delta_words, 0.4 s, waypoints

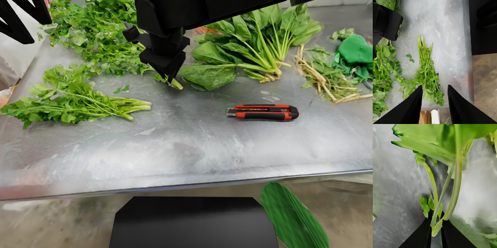R -45 306 313, -1 100 2, 51 -2 86, 12. L -172 100 187, 16 99 -1, -10 0 -100, 35. Base. Camera 318, 0 86 50, 100 0 0

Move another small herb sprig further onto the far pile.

R left 3 up 32 near 6 ccw 1 tipleft 3 close 2 L right 0 tipaway 0 open 1 B500500500
